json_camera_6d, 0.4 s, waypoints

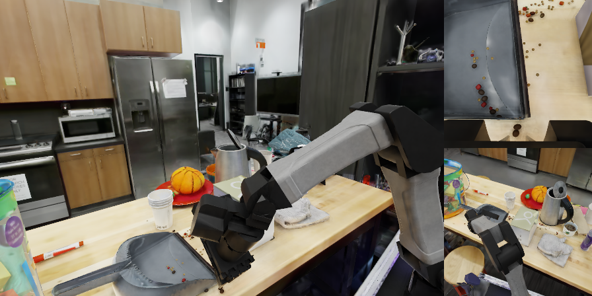R 6 295 477, -32 67 67, 83 -14 54, 21. Camera 449, -4 -96 -27
{"arm": {"position": [0.006, 0.295, 0.477], "rotation": [-0.462, -0.724, 0.513, 0.828, -0.144, 0.542], "gripper": 0.021}}

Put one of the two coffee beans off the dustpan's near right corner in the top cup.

{"arm": {"position": [-0.006, 0.292, 0.480], "rotation": [-0.441, -0.734, 0.516, 0.834, -0.125, 0.537], "gripper": 0.021}}
